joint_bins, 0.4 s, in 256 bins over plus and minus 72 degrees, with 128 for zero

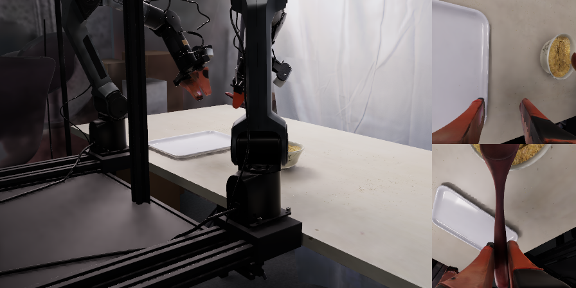R joints 43 92 -68 27 53 84, 214 14 174, 2 46 -89, -80 -52 -29, 13. L joints -1 70 -44 -35 61 12, 229 192 165, 22 -47 -85, 2 -87 49, 33. Camera -560 -901 377, 59 77 -26, 79 -61 0

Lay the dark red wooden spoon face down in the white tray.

113 101 153 169 117 96 0 114 129 127 96 127 98 88
